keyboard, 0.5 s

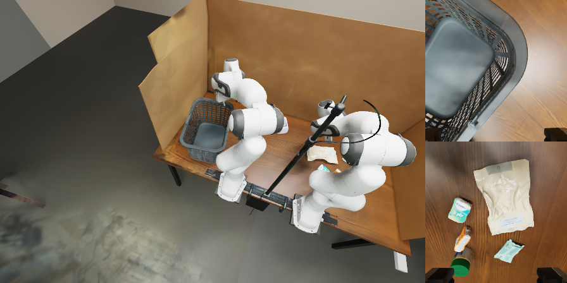R 761 1027 708, 47 86 -19, 37 0 93, 62. L 120 921 905, 7 98 -17, 92 0 39, 77. Camera 1300, 0 84 54, 100 0 0

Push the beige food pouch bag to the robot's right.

esc
